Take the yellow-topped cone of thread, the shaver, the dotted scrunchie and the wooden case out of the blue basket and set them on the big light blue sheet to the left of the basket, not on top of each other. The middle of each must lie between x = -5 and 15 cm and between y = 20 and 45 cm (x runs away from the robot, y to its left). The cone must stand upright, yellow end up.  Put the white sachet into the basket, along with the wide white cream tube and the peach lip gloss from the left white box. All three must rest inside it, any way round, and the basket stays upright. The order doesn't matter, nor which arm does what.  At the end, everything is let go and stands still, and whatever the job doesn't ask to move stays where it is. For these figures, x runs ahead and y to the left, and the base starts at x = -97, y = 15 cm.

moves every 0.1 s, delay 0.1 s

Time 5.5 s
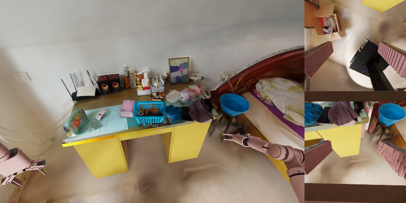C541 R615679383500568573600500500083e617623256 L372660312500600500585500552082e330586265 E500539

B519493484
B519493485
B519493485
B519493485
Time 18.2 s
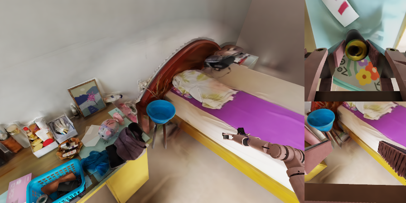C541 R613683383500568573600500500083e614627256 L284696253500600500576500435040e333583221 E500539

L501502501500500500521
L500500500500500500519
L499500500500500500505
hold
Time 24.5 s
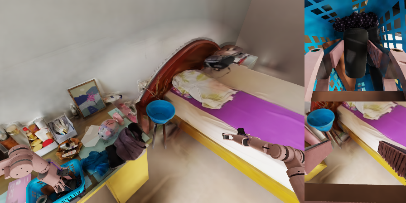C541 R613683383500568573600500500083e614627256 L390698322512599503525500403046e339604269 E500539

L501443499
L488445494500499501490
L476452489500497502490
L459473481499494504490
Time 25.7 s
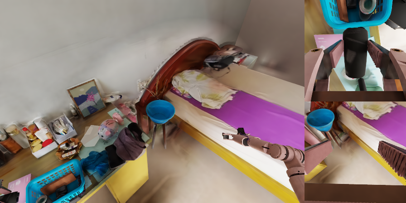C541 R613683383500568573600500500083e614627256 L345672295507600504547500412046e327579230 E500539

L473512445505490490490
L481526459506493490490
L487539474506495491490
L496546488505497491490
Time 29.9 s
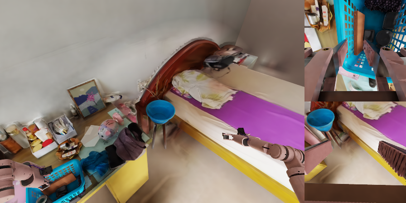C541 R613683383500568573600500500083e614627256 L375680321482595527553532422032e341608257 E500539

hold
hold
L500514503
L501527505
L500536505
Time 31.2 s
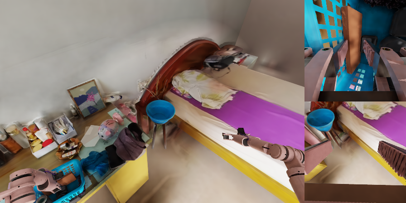C541 R613683383500568573600500500083e614627256 L376700324482595527553532421032e344612257 E500539

hold
hold
L500501501
L500501501
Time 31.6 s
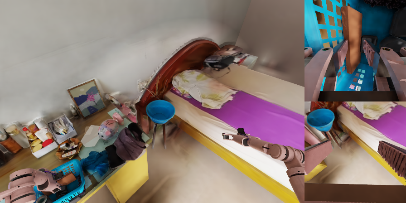C541 R613683383500568573600500500083e614627256 L376700324482595527553532421032e344612257 E500539

L499502500
hold
L499502501
L500502501
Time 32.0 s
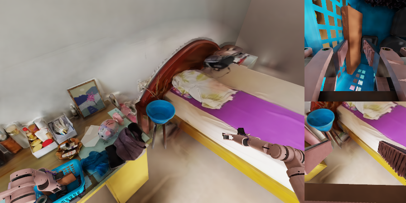C541 R613683383500568573600500500083e614627256 L376701324482595527553533421032e344612257 E500539

L500503500
L500500500
L500500500
hold
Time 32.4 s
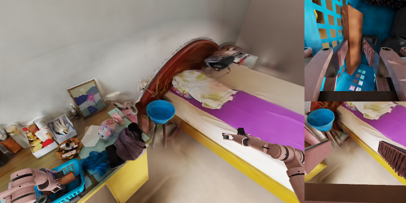C541 R613683383500568573600500500083e614627256 L375701325482594527553533422032e344612258 E500539

hold
hold
L501501500
L501502499
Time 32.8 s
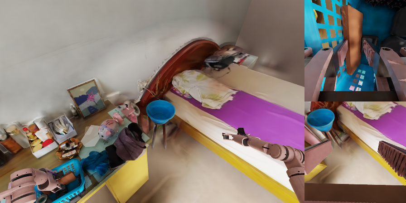C541 R613683383500568573600500500083e614627256 L375701325482594527553533422032e344612257 E500539

L503501496
L505501492
L507501490
L507501489
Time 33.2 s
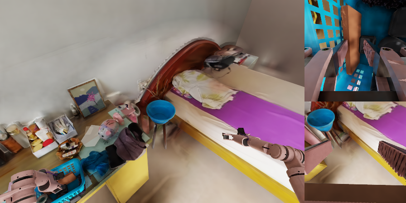C541 R613683383500568573600500500083e614627256 L377701324481594528553534422032e345612256 E500539

L507501490
L506502490
L504499493
L502495496
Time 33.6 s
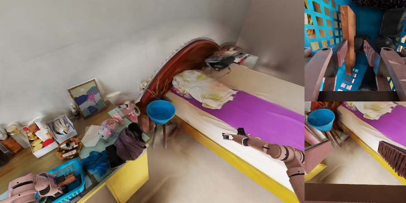C541 R613683383500568573600500500083e614627256 L379701320482594528553534422033e346613254 E500539

L498492502
L496490508
L492493514
L489497518
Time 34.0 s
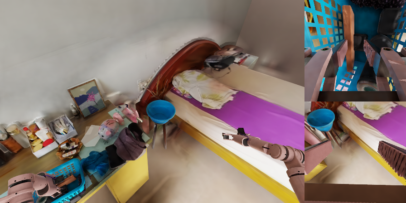C541 R613683383500568573600500500083e614627256 L378699320482595527553532422033e345612255 E500539

L493499511
L498499504
hold
hold
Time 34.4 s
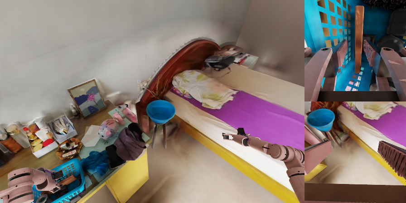C541 R613683383500568573600500500083e614627256 L376698324482595527553532422033e344611258 E500539

hold
hold
hold
L500508499
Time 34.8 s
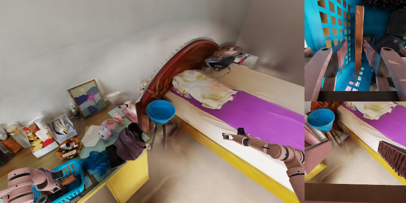C541 R613683383500568573600500500083e614627256 L376698324482595527553532422033e344611258 E500539

L500516499
L500517498
L500515498500501500500
L500508499500501500467
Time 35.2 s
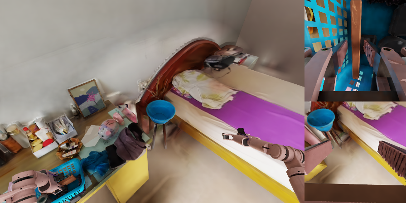C541 R613683383500568573600500500083e614627256 L376704324482594527553533422033e345612257 E500539

L500502500500500500467
L501500500500500500480
L500500500500500500490
L500500500500500500490
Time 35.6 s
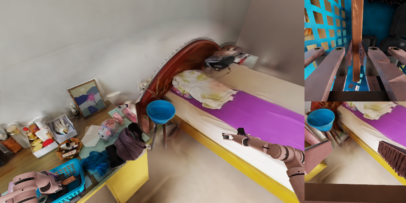C541 R613683383500568573600500500083e614627256 L376705324482594528552533421011e345612257 E500539

L500500500500500500490
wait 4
L500490500
L500480500
L500467500499499499490
L501457500497498498490
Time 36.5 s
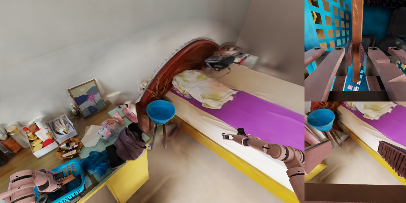C541 R613683383500568573600500500083e614627256 L376699324482595527553532421011e343610258 E500539

L500446500495497496490
L498437501494496494490
L482448490493495493492
L465461478492494492493
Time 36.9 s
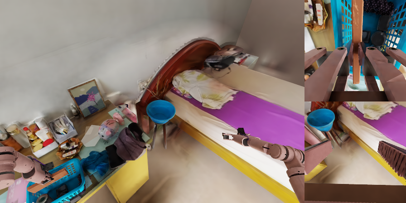C541 R613683383500568573600500500083e614627256 L375677321488598517558521422007e337603263 E500539

L452480468492493494494
L447493465493494496495
L446499458494493497495
L448499456496492498496
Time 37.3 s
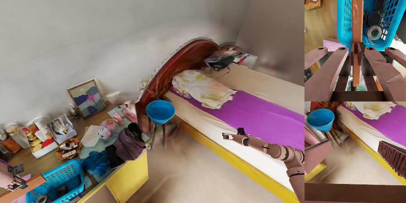C541 R613683383500568573600500500083e614627256 L356669308497600505566506425005e326588248 E500539

L451499453498492500496
L453499452500491501496
L456500449501490502491
L458499448502490504490
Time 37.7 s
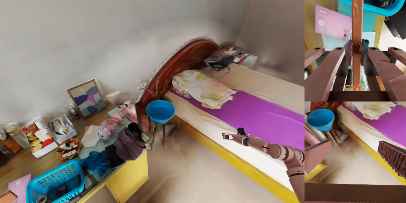C541 R613683383500568573600500500083e614627256 L336669289497600503573505432011e330581223 E500539

L457499446502490504490
L459499448502491504490
L459500448502490504490
L458500446502490504490
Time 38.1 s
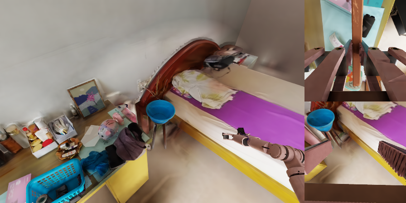C541 R613683383500568573600500500083e614627256 L318669268491599507581511443011e343574202 E500539

L465514456503492505490
L471528463504492506490
L486542479504496506490
L496551492503498507490
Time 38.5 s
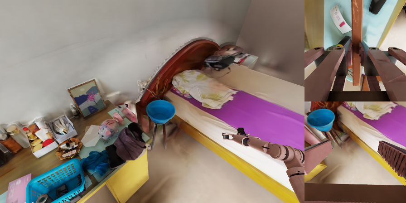C541 R613683383500568573600500500083e614627256 L303677251481598510586521453011e355575193 E500539

L502553500504499506490
L503551502504500506490
L503539501502500503490
L504528501
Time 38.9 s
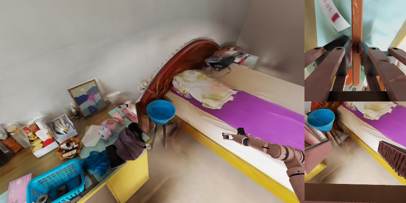C541 R613683383500568573600500500083e614627256 L303698250472595515583532455011e366590194 E500539

L500519501
L501517501e505511507
L500509500501499501525e505507504
L501502501501499501525
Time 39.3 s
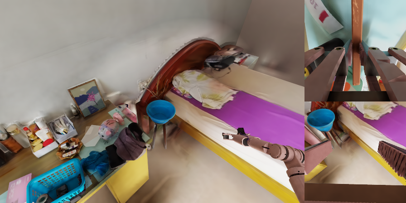C541 R613683383500568573600500500083e614627256 L303705251472595516583532455013e368595197 E500539

L501500499500500500520
hold
hold
hold
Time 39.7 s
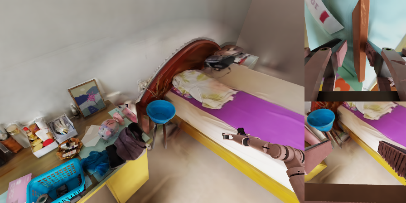C541 R613683383500568573600500500083e614627256 L303706251471594516583533456034e368596197 E500539

hold
L504503498
L509506496
L512507494
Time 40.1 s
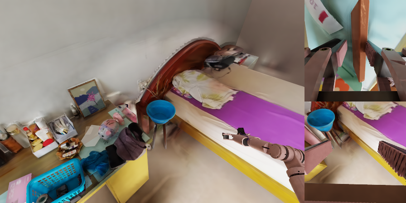C541 R613683383500568573600500500083e614627256 L304707250471594516583533456034e370596197 E500539

L512507493
L512507494
L511506494
L507504497
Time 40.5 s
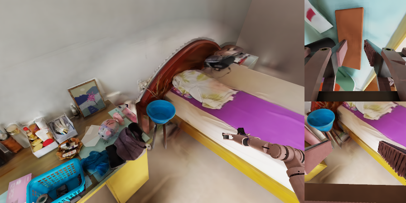C541 R613683383500568573600500500083e614627256 L308709247471594516583533456034e374597196 E500539

L502501499
hold
hold
L506493497
L511486494
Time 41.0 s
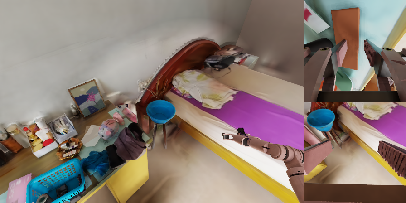C541 R613683383500568573600500500083e614627256 L310709247471594516583533456034e376596195 E500539

L507470495499498499500
L502456498499496497500
L499444500499492496500
L499438500499489495500
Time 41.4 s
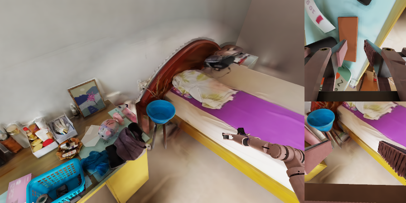C541 R613683383500568573600500500083e614627256 L314695246474596514587529460034e376590191 E500539

L509450519499488493500e468478499
L518464536498487493500e461497513
L526482551499489493500
L529496558499490494500
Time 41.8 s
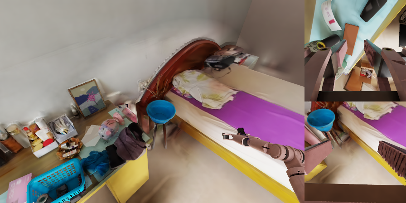C541 R613683383500568573600500500083e614627256 L319677254482598506596519479034e364585193 E500539

L531500559500490494500
L532500562500490494500
L534500560500489493500
L536500559501489492500
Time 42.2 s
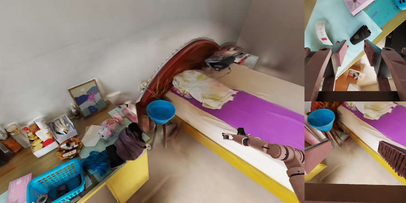C541 R613683383500568573600500500083e614627256 L333676278491600501599509496034e352600213 E500539

L541501555502489490496
L544501552502488489500
L548501547503486488500
L551501544504486487500
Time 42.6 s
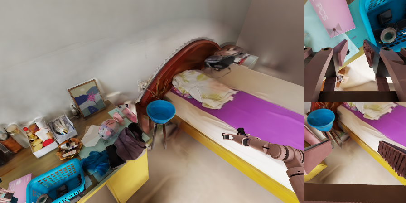C541 R613683383500568573600500500083e614627256 L350677299505600503599494515031e351611235 E500539

L554501537504486486500
L557501534505485485500
L555501529505486485500e525513506
L554502526505486485500e526511501
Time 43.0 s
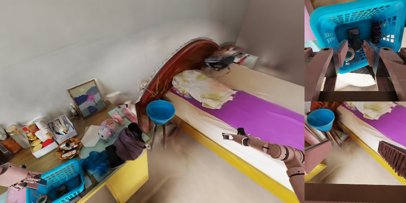C541 R613683383500568573600500500083e614627256 L373677315525596512589472536031e361619244 E500539

L539502517503490489500
L527501511502494492500
L514500506501497496500
L504500502
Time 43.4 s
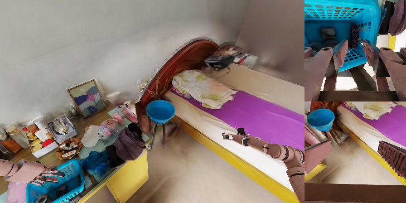C541 R613683383500568573600500500083e614627256 L388678322536591521579458545031e369622244 E500539

hold
hold
hold
L505511501
L509522502
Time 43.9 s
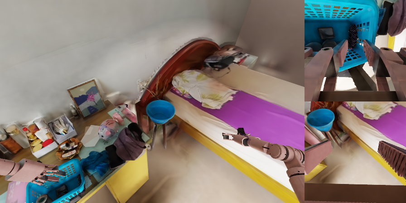C541 R613683383500568573600500500083e614627256 L389679322537591521578458546031e370622244 E500539

L513533502
L515539503500500500500
L515536503
L513531502
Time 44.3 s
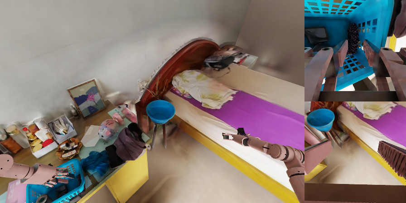C541 R613683383500568573600500500083e614627256 L394692325537590522578457545031e375624243 E500539

L508525501
L504519500500500500500
L502516500
L501516500
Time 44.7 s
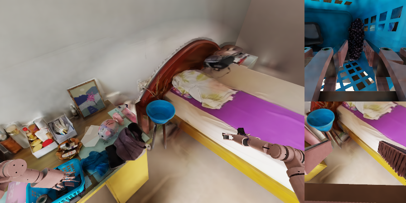C541 R613683383500568573600500500083e614627256 L397703325537591521578458546031e378625243 E500539

L499509500
L498502499
L495500497
L493500495
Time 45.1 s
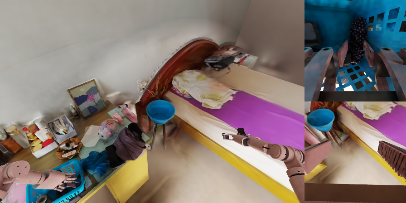C541 R613683383500568573600500500083e614627256 L397706325537590521578457545031e378625243 E500539

L492501494
L491501494
L491501495e490497493
L491502495e491497494
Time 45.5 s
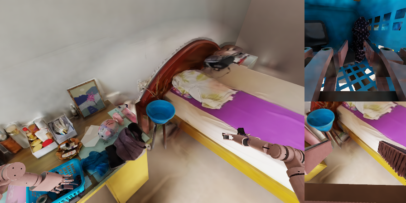C541 R613683383500568573600500500083e614627256 L394706323537590522578457545031e377624241 E500539

L495494497
L499485501
L507490511501500501506
L514498518501500501506
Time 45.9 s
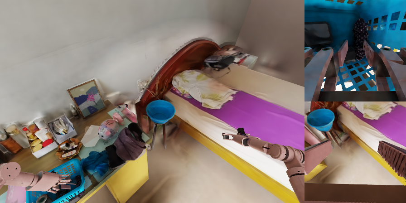C541 R613683383500568573600500500083e614627256 L392703322536591522578458545032e375623241 E500539

L510499512500500500505
L503499504
hold
hold
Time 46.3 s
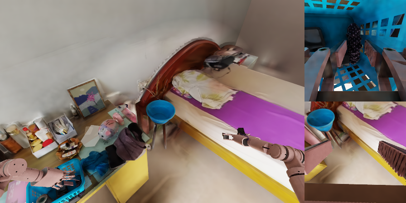C541 R613683383500568573600500500083e614627256 L395703326536591522579458545036e376624244 E500539

hold
L501508500
L502515501500500499500
L502516500
L500514500
L501508500500500500464
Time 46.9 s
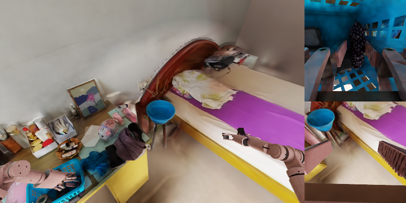C541 R613683383500568573600500500083e614627256 L395708326536591522578458546036e376624244 E500539

L502502501500500500464
L502500501500500500476
L501499501500500500485
L500499501500500500485
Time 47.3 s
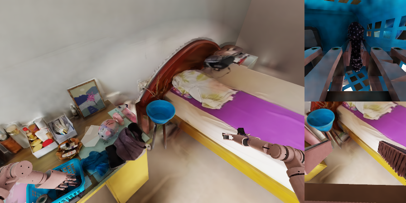C541 R613683383500568573600500500083e614627256 L396710326536591522578458546015e377625245 E500539

L500500500500500500486
L500500500500501500489
L500500500500501500489
L500500500500500500489
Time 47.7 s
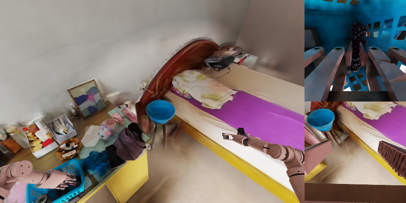C541 R613683383500568573600500500083e614627256 L396709327537590522578457546012e377625245 E500539

L498489500
L496479499
L493468499
L491461498
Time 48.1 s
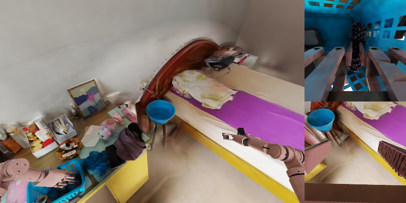C541 R613683383500568573600500500083e614627256 L396703327537590521578457545012e375624245 E500539

L487451498
L485443497
L473448493499501504490
L462456489498503507490e463486508
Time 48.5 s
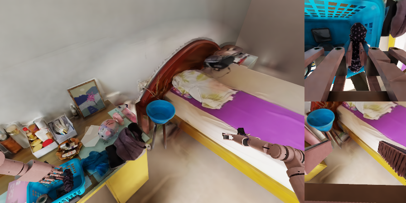C541 R613683383500568573600500500083e614627256 L389682324536591520579458546012e369622245 E500539

L451476484496505511490e460483505
L443493479494506514490
L441499477493505514490
L440500477493505514490
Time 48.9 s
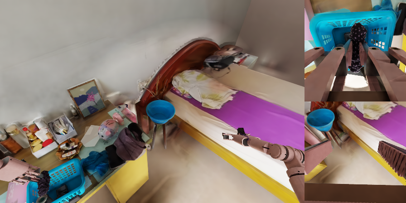C541 R613683383500568573600500500083e614627256 L368673317522597512587475542012e354616247 E500539

L440501476494506513490
L441501476494506511490
L442502476496505508490
L441502476497505506490
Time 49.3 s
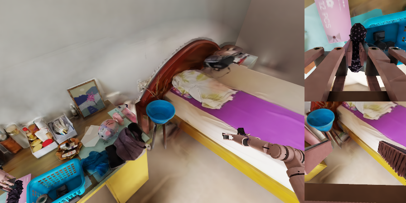C541 R613683383500568573600500500083e614627256 L343674307505600503593494535012e345608243 E500539

L441503475498505504490e481476481
L442502476499505502490e482476482
L447513477499504501490
L454524481500504501490
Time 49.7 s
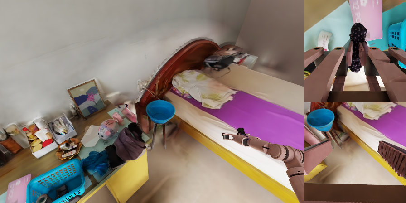C541 R613683383500568573600500500083e614627256 L319676297500600501596499527011e338600236 E500539

L474537488
L490547494
L499547498
L501546499
